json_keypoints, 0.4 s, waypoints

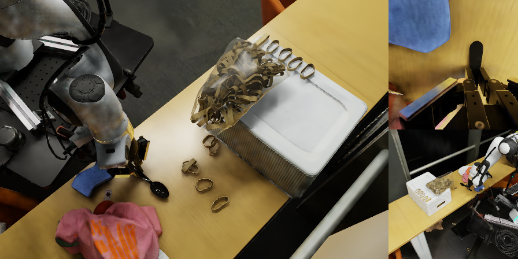R 536 -115 15, 21 -4 -98, 19 98 0, 13. Camera 821 -320 900, -21 40 -89, 87 49 1
{"arm": {"points": [511.6, -109.4, 132.7, 533.1, -130.9, 15.4, 539.3, -98.4, 15.2]}}

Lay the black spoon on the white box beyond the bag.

{"arm": {"points": [531.1, -108.6, 188.7, 553.9, -123.6, 71.4, 557.6, -104.0, 71.3]}}
